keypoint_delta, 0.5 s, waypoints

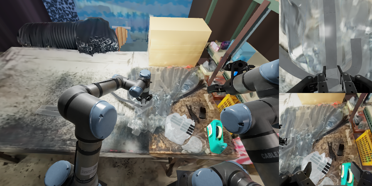R 410 491 433, 3 86 51, 100 0 -5, 88. L 46 852 627, 0 100 0, 100 0 3, 29. Camera 926, 1 76 65, 100 -2 0

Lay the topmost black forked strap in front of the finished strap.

L500509499495499500504499500
